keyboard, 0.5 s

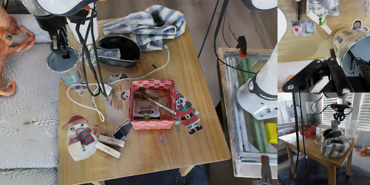R -236 562 426, 1 99 -11, 12 -11 -99, 24. Camera 660, -1 89 45, 100 1 0

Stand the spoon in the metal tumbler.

> x1
